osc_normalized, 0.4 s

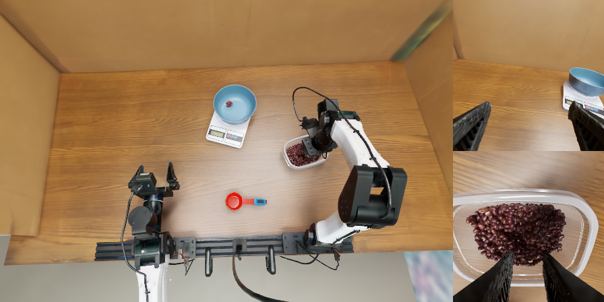R 312 -280 82, 0 0 -100, 27 -96 0, 31. L 245 256 185, 100 1 -9, 2 -99 10, 89. Camera 31 26 908, 34 0 -94, -4 -100 -2

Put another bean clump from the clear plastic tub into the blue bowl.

[0.002, -0.004, -0.126, 0.000, 0.000, 0.000, 0.30, 0.000, 0.000, 0.000, 0.000, 0.000, 0.000, -1.00]
